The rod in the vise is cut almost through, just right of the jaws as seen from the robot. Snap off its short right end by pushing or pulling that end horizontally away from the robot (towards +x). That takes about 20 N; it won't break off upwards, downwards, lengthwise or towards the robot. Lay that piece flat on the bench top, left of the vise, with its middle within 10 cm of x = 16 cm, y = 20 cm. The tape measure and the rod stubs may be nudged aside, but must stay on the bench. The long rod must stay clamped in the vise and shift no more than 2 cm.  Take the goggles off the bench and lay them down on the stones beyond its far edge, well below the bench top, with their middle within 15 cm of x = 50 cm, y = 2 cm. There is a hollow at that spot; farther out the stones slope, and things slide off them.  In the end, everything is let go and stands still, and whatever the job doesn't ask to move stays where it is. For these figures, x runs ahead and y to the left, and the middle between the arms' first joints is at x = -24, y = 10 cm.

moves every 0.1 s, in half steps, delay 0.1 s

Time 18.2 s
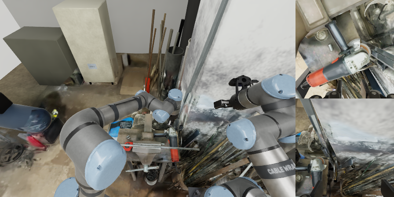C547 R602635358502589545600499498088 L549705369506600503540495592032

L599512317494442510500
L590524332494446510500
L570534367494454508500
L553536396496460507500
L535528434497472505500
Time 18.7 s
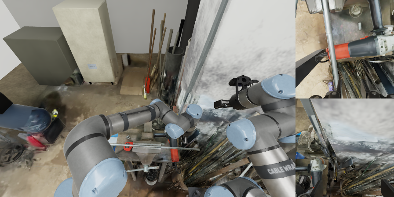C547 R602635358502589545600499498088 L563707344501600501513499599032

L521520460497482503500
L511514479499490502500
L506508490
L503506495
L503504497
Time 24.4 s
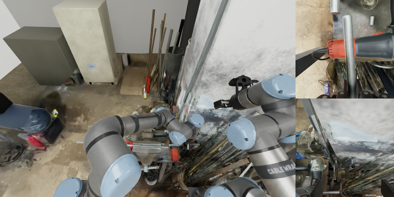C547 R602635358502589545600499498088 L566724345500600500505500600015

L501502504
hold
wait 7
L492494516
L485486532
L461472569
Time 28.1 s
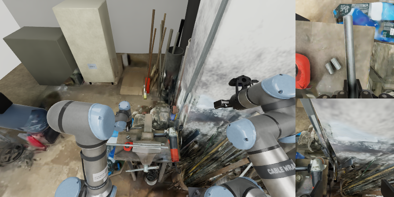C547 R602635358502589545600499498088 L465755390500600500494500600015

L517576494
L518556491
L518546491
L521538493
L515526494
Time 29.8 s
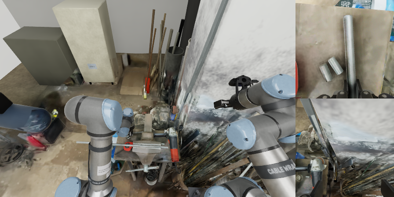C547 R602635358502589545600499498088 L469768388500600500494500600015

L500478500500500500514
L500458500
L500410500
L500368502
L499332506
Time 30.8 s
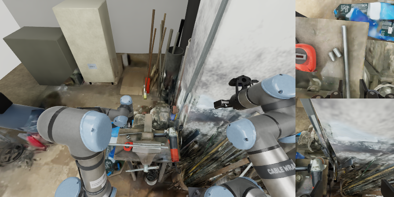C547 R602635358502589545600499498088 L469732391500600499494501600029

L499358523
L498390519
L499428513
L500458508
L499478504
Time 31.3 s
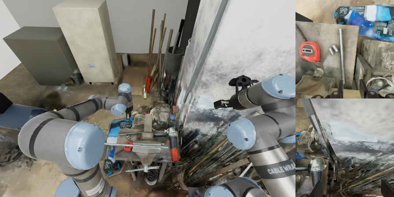C547 R602635358502589545600499498088 L469714394500600499494501600029

L499490502
L499494502
hold
hold
hold
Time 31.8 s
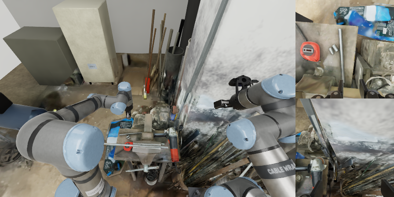C547 R602635358502589545600499498088 L469713394500600500494500600029

hold
hold
hold
hold
hold
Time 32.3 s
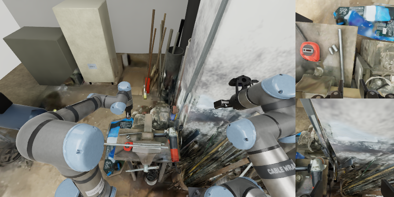C547 R602635358502589545600499498088 L469712394500600500494500600029

hold
hold
hold
hold
hold
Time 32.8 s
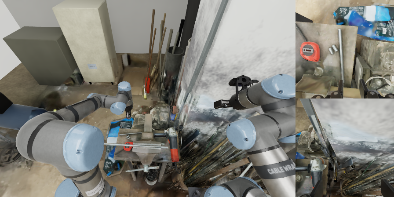C547 R602635358502589545600499498088 L469712394500600500494500600029

hold
hold
hold
hold
hold
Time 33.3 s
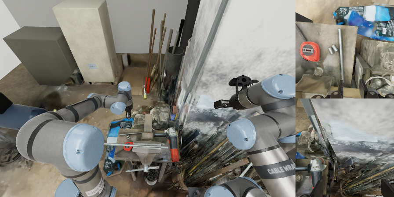C547 R602635358502589545600499498088 L469712394500600500494500600029

done
